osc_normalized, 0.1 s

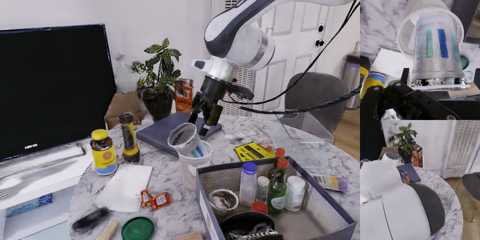R 709 108 212, 16 41 -90, -89 45 5, 87. Camera 258 600 572, 65 -62 -44, -70 -72 -3

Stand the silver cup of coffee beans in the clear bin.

[0.010, 0.022, -0.036, 0.000, 0.000, 0.000, -0.99]
